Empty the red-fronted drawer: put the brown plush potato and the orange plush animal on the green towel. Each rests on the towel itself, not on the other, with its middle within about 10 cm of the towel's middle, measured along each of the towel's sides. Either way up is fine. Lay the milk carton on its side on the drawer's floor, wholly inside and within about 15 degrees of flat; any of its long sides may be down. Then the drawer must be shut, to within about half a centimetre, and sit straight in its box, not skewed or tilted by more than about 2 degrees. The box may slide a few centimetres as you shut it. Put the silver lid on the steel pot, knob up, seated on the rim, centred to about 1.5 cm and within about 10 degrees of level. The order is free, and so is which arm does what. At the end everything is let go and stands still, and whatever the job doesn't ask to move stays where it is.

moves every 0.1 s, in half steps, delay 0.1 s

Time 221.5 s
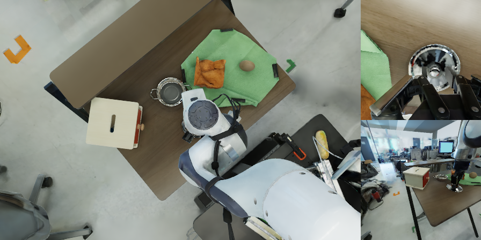C586 R512748263501600500447500415039e569601201

R500502500
hold
R500502500500500500461
R500502500500500500461
R500502500500500500464
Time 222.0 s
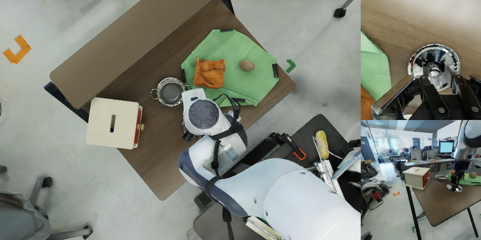C586 R512748263501600500447500415025e569601201

R500500500500500500475
R500500500500500500482
R500500500500500500482
R496470507500500500482
R490440512
R478420531
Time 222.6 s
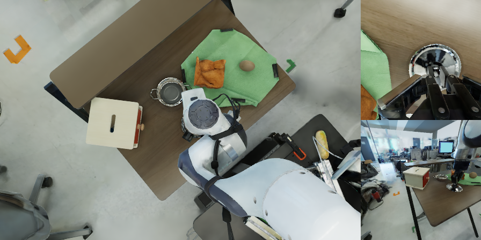C586 R511747264500600500447500415017e569601201

R472406544
R465420558
R462442570
R473466561
R469488566500500494490
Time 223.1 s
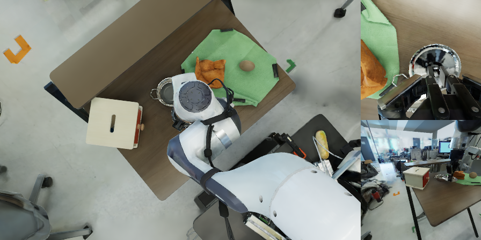C586 R502734273497600500446498416017e570601202

R464502569500498492490
R466506563500498492490
R467508559500498492490
R471510554500498492490
R475508549500498492490
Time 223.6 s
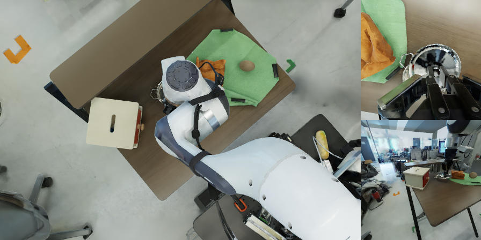C586 R495735283497600500446498416017e567608207

R479506542500498494490
R486502533500498494490
R490506524500498494490
R495508515500498494490
R496512511500498494490
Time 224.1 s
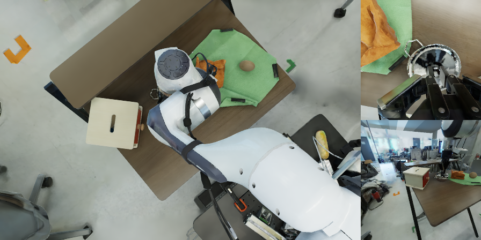C586 R492737289497600500446498416017e565615210

R500512508500498494490
R500512508498500493490
R501510509498500493490
R502504507500500494490
R503498505500500494490
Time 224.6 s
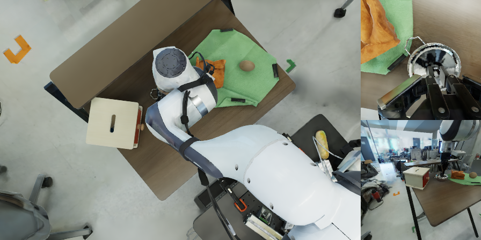C586 R491740290497600500446498416017e564618211

R504494501500500494490
R504492499500500494490
R506492500500500494490
R506492500500500494490
R506494500500500494490
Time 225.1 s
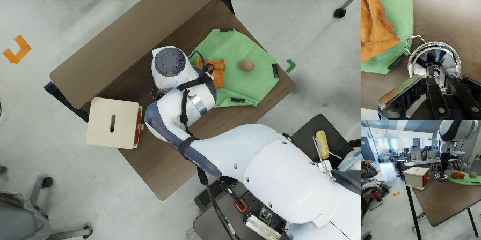C586 R491740290498600499446498416017e564619211

R506496502
R504498501
hold
hold
hold
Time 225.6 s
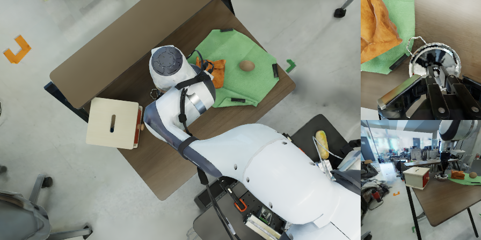C586 R491739291500600499446500416017e564619211

hold
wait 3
R498506499
R498512499
R498510499
R498508499
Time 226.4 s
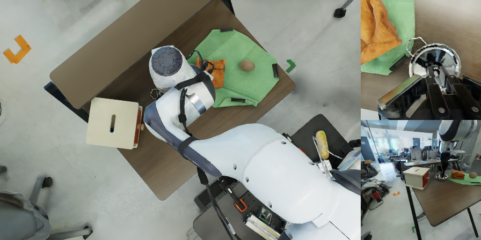C586 R492740290501600499446500416017e563620212

R498504501502500501524
R498502501502500501524
R498500501502500501524
R498500501502500501515
R498470499502500501506
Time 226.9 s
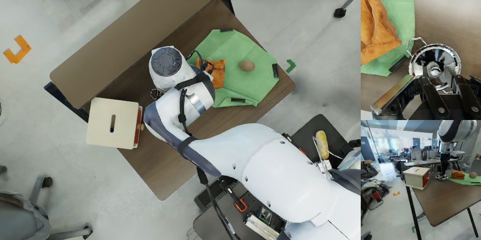C586 R492740291501600499446500416041e564619211

R501440498
R514412490
R532392476
R554388462
R570394450
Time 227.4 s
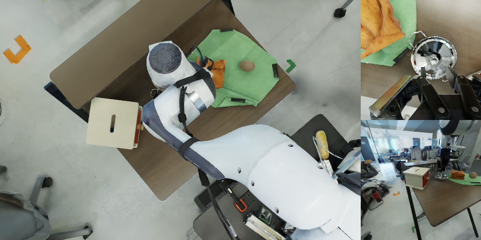C586 R491729292499600501446501416042e566614210

R565426453
R552456460
R539482468
R531496474
R525500480
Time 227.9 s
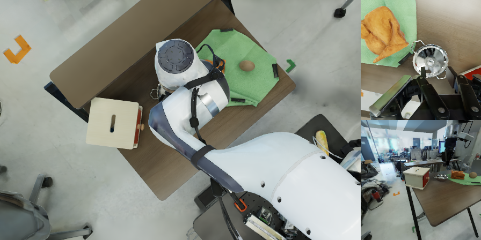C586 R496720288499600500446500416042e570604206

R522496484
R516492488
R511490493
R506492495
hold
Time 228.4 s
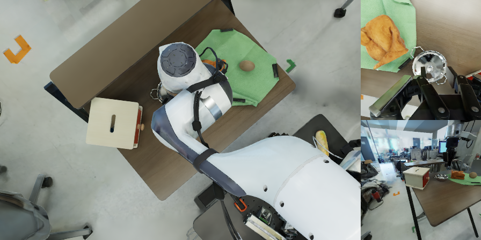C586 R499719286501600500445500416042e571603205

hold
R497504503
R496506505
R496504505
R496504505
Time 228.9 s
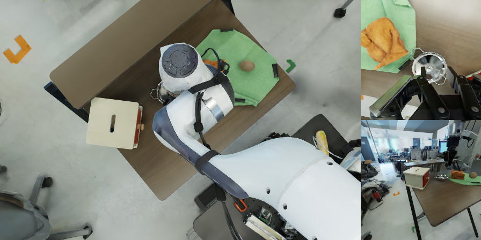C586 R499719285501600500446500416042e571602204

R496504505
R497504503
R497504503
R497504503
R497504503
R497504503
R497502503
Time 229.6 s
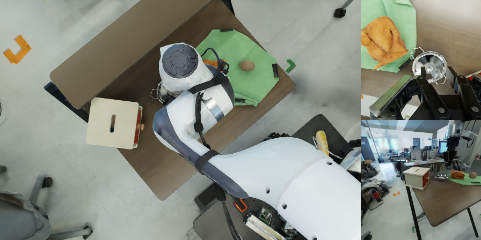C586 R499719286501600500446500416042e571602204

R497500503
R497500503
R497498503
R497498503
hold
hold
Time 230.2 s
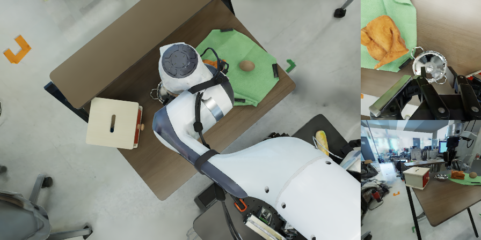C586 R499719286500600501446501416042e571602205

hold
hold
hold
hold
hold
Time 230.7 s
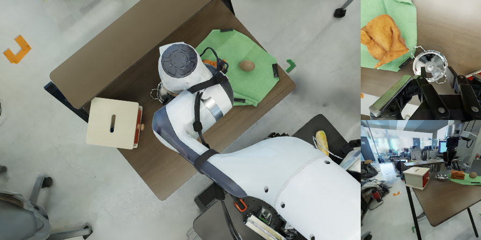C586 R498719286500600501446501416042e571602205

hold
hold
hold
hold
R499500496
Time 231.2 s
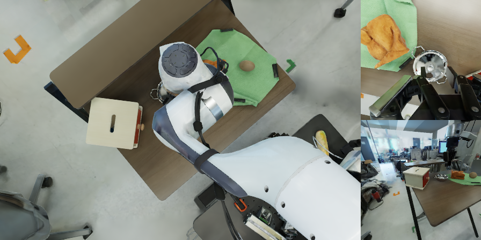C586 R499719286500600501446501416042e571602205

R499500496
hold
hold
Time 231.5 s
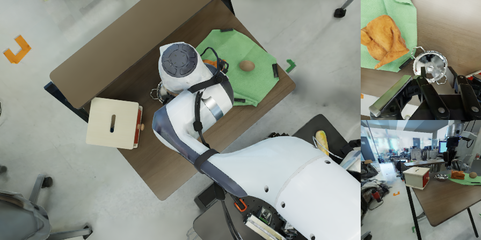C586 R499719286501600500446501416042e571602205

done
